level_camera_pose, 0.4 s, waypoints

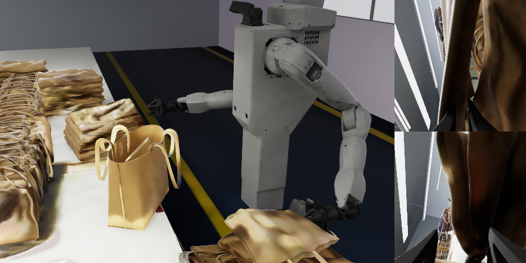R -275 730 2354, -87 -1 -49, -14 96 24, 54. L 399 883 1414, -93 6 -37, 9 99 -6, 12. Camera 909, 0 34 94, 100 0 0
R431683838413499451486596524054 L600721604407506463509599494012

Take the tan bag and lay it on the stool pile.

R431682839413499451485596524055 L600726603407507464510599494000
